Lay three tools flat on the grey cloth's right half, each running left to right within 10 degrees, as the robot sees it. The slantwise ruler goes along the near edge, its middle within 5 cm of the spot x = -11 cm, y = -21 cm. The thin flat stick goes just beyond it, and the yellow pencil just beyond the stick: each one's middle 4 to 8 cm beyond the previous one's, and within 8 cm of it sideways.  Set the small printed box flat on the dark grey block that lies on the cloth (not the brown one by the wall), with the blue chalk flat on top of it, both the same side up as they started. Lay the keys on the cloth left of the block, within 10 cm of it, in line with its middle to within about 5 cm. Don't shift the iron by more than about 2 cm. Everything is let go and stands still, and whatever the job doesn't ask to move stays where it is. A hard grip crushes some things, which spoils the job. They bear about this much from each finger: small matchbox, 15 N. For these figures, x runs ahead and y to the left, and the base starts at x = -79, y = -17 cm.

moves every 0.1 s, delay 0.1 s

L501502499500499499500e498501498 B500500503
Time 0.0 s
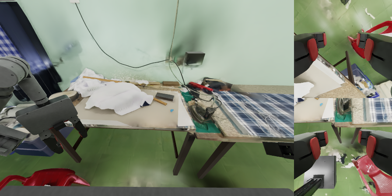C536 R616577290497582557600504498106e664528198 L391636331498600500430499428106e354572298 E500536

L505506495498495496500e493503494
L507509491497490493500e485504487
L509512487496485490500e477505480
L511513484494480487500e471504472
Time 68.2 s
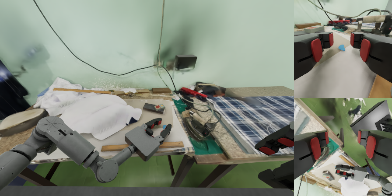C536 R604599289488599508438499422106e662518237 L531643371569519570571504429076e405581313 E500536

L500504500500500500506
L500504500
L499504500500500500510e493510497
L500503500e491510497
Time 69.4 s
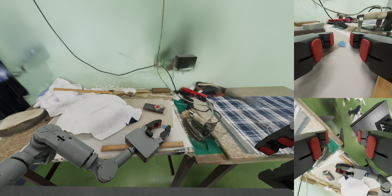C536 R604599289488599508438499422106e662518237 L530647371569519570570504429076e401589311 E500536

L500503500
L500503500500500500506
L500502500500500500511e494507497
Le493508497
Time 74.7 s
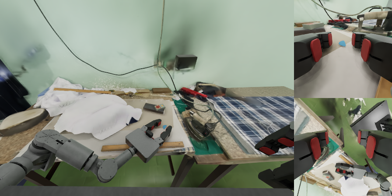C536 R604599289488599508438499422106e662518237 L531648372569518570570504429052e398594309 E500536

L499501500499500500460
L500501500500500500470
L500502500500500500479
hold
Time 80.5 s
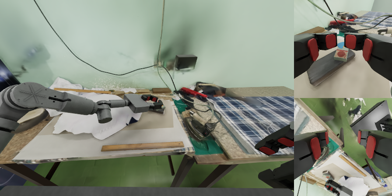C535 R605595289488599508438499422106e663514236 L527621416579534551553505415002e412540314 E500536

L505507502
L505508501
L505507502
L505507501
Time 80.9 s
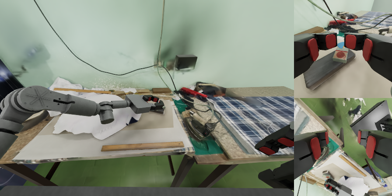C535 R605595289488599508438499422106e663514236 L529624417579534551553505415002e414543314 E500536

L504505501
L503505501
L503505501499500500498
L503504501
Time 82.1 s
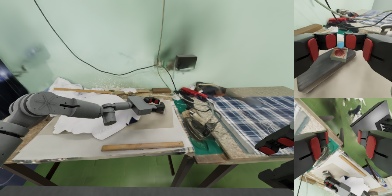C535 R605595289488599508438499422106e663514236 L532629417579535550553504415002e416548315 E500536

L500503500
L500503500
L500503500
L500503500
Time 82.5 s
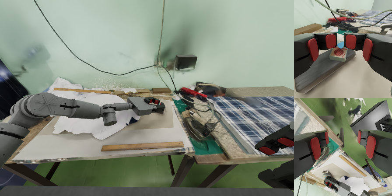C535 R605595289488599508438499422106e663514236 L531630418579535551553504415002e415549315 E500536

L500503500
L500503500
L500502500
L500501500
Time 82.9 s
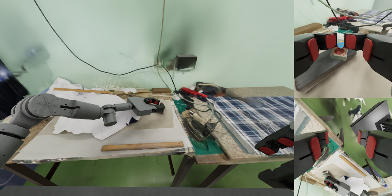C535 R605595289488599508438499422106e663514236 L531631418579535551553504415002e415550315 E500536

hold
hold
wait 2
L500499500500500500540
L500497500500500500540
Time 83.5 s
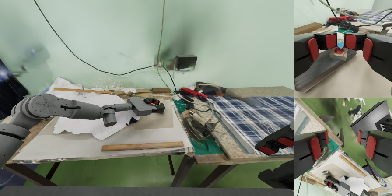C535 R605595289488599508438499422106e663514236 L531631418579535551553504415021e415550315 E500536

L500496500500500500540
L500495500500500500528
L500493500500500500521
L500492500
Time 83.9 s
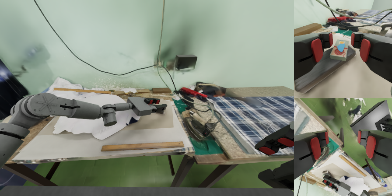C535 R605595289488599508438499422106e663514236 L532629417579535550552504415064e415548315 E500536

L499489500500499500540
L499486500500499500529
L498485499500500500512
L495487497
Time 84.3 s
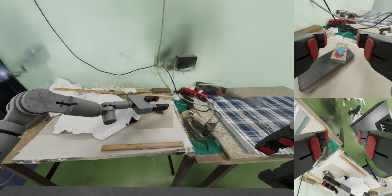C535 R605595289488599508438499422106e663514236 L531623417579535551553504415106e413543314 E500536

L493488496
L493487497
L494487497
L494487496
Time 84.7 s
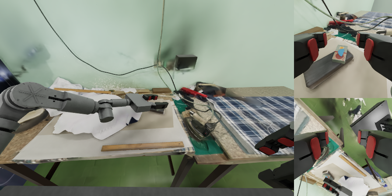C535 R605595289488599508438499422106e663514236 L529619415579535551553504415106e411539314 E500536

L495490497
L497494500
hold
hold
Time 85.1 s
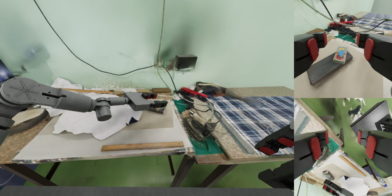C535 R605595289488599508438499422106e663514236 L527617414579535551553504415106e409536313 E500536

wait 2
L501503494500501500500e498500500
L502509477502505500500e494501501
L502514458504509499500e489500501
L501514445505510498500e486500502
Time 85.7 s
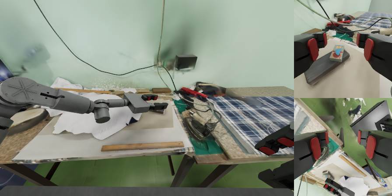C535 R605595289488599508438499422106e663514236 L528620402583532545545507411106e406536314 E500536

L498509439505509497500e483500501
L495502442506508496500e482500501
L493495451506505495500e484501501
L492493462505503496500e487500500
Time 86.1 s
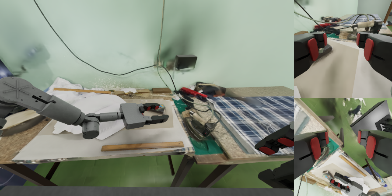C535 R605595289488599508438499422106e663514237 L526622380589525538536512408106e401536314 E500536

L494493479503501497500e492500500
L498497493e497500500
hold
hold
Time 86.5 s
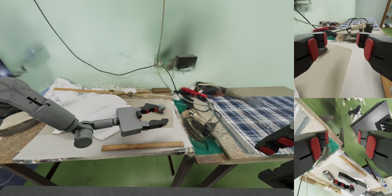C535 R605595289488599508438499422106e663514237 L524620375590522538536513407106e398536315 E500536

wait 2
B504501500
B508504500
B512506500
B515508500
B517509500
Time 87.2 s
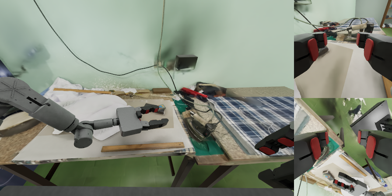C536 R603599290488599508438499422106e662518238 L523624376590522538536513408106e397540315 E500536

B517510500
B517510500
B517510500
B517510500
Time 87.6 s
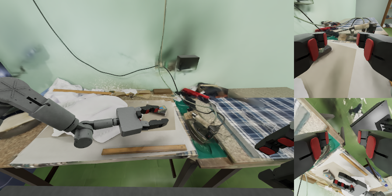C535 R604598291488599508439499421106e663516239 L522623375589522539537513408106e397539313 E500536

B517510500
B517510500
B517510499
B517510500
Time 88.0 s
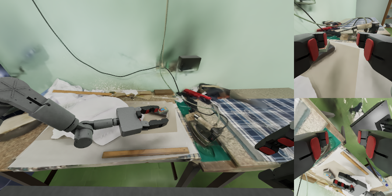C535 R605598292488599508439499421106e664517240 L523623376589522539537513408106e398539315 E500536

B517511500
B517511500
B517511500
B517510500
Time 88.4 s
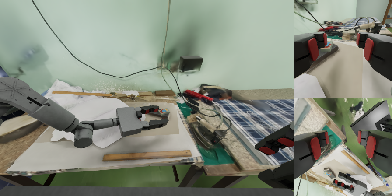C536 R605599291488599508439499421106e664518239 L523624375589522539537513408106e398540313 E500536

B517510500
B517510500
B517510500
B517510500
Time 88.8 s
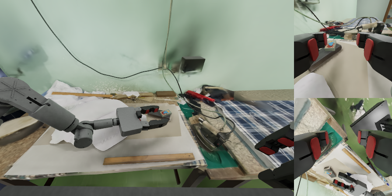C534 R603595290488599508438499421106e662513238 L522620375590522538536513408106e397535314 E500536

B517510500
B517510500
B517510500
B517510500
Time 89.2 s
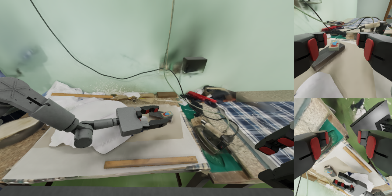C535 R604596292488599508439499421106e663514240 L522621376589522539537513408106e397537314 E500536

B517510500
B517510500
B517510500
B517510500
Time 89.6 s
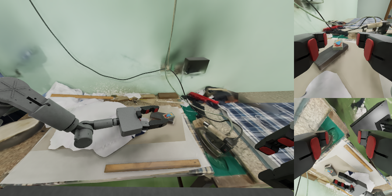C535 R603597289488599508439499421106e662516237 L522622374590522539537513408106e397538312 E500536

B517510500
B517510500
B517510500
B517511500
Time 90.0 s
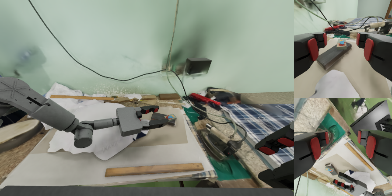C535 R603597291488599508439499421106e662515239 L521622375589522539537513408106e396537313 E500536

B517511500
B517511500
B517510500
B518508497
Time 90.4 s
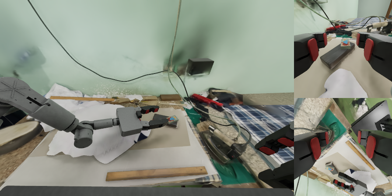C535 R605598291488599508439499421106e664516238 L524623376590522539536513408106e399539315 E500536

B519507494
B519505492
B519505490
B519504489
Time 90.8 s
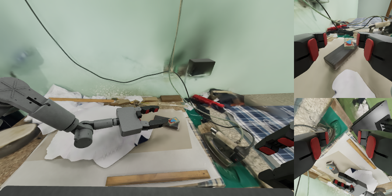C536 R608597285488599508439499421106e667516233 L526622370590522539537513408106e401538309 E500536

B519504489
B519504489
B519504489
B519504489
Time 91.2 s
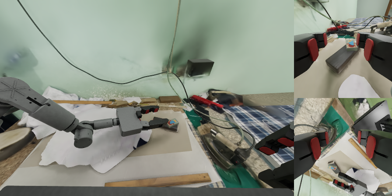C536 R604598288488599508438499421106e663517235 L523623373590522538536513408106e398539312 E500536

B519504489
B519504489
B519504489
B519504489
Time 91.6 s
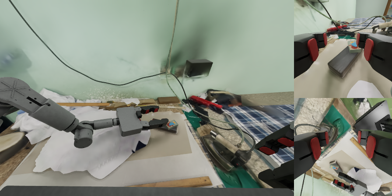C535 R602597287488599508439499421106e661515235 L521622372590522539537513408106e396537310 E500536

B519504489
B519504488
B519504489
B520504489
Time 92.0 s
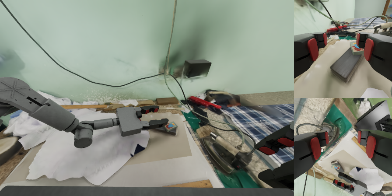C535 R607596289488599508439499421106e666515237 L526621374590522539537513408106e401537313 E500536

B520504488
B520504489
B519504489
B519504489
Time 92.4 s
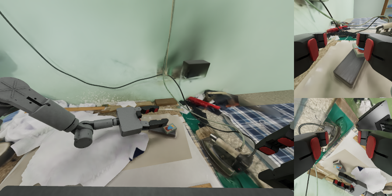C535 R604596289488599508438499422106e663515237 L524621375590522538536513408106e398537314 E500536

B519504489
B519503489
B519503488
B519503488
